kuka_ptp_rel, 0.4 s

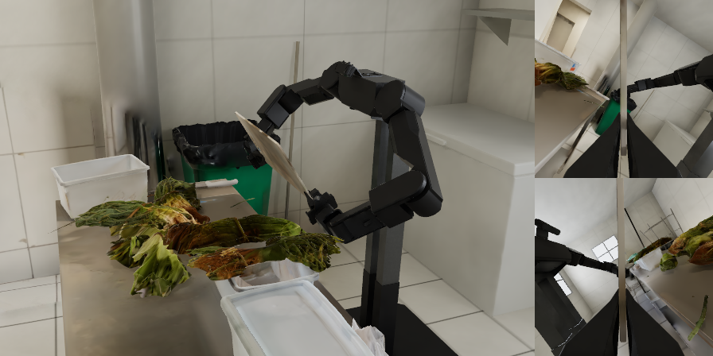R joints -36 64 79 -76 -37 73 -68, 289 -278 164, 19 93 31, 86 0 -51, 7. L joints 32 -56 -78 90 60 -54 39, 286 140 160, 18 -93 31, -86 0 51, 7. Camera 987 1685 833, -32 -88 -34, -94 34 0

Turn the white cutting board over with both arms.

R: PTP_REL {A1 6.09, A2 -1.73, A3 0.56, A4 -0.39, A5 -7.18, A6 -0.61, A7 -7.01}
R: GRIP(0.0)
L: PTP_REL {A1 -6.76, A2 3.32, A3 1.07, A4 0.31, A5 3.40, A6 2.26, A7 9.40}
L: GRIP(0.0)
